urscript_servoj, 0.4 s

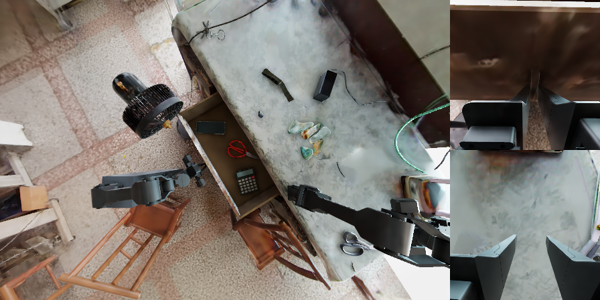R joints -107 89 67 -53 -6 -22, -78 -717 355, 3 -28 -96, -100 -9 -1, 39. L joints -80 155 37 83 -17 -12, 118 27 90, 43 -72 -54, -85 -52 1, 6. Camera 133 -78 937, 8 -1 -100, 1 -100 1
servoj([-1.8680, 1.5571, 1.1634, -0.9206, -0.1111, -0.3757]) # right
rq_move(139) # right
servoj([-1.3927, 2.6988, 0.6438, 1.4513, -0.3053, -0.2172]) # left
rq_move(236) # left

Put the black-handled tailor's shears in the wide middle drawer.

servoj([-2.2206, 1.6853, 1.3034, -0.9093, -0.1217, -0.4040]) # right
rq_move(138) # right
servoj([-1.3903, 2.6995, 0.6415, 1.4447, -0.3023, -0.2161]) # left
rq_move(255) # left
